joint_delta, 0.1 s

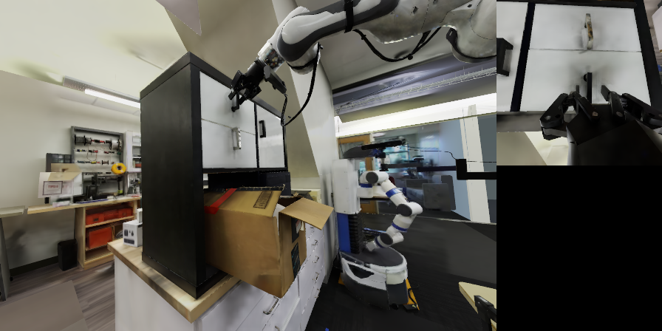R joints -13 5 16 -84 -7 149 6, 774 28 676, 86 -1 -51, 1 100 0, 57. Camera 380 524 370, 57 -82 5, -82 -57 -5

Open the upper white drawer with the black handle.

R500498501504501496499499
